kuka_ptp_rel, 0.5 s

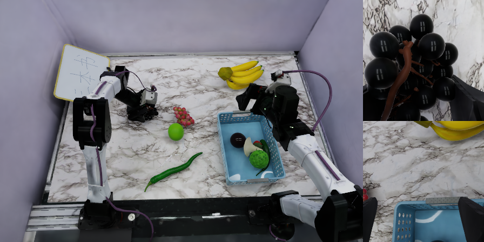R joints 10 66 46 -2 -3 20, 368 -221 210, 90 20 -38, 7 -94 -34, 89. L joints -4 131 102 -60 41 87, 427 189 23, -5 -64 -77, -100 5 2, 66. Camera -145 47 964, 49 -2 -87, -3 -100 0

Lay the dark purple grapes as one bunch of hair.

L: PTP_REL {A1 -0.15, A2 -1.22, A3 2.72, A4 -3.41, A5 -0.60, A6 -0.19}
L: GRIP(24.9)
